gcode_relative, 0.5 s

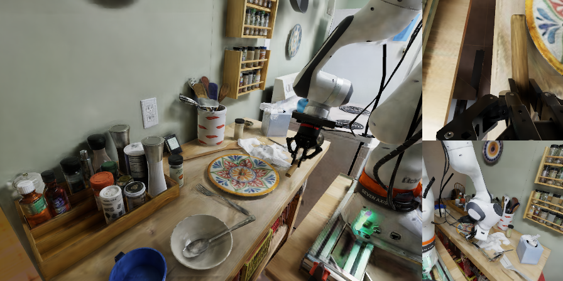R 249 -42 57, -6 52 -85, 99 13 1, 19. Camera 21 661 468, 63 -64 -45, -70 -71 4

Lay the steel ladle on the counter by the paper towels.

G91 G1 X-1.6 Y-3.6 Z-13.9 A-0.1 B0.2 C0.2 S0.4
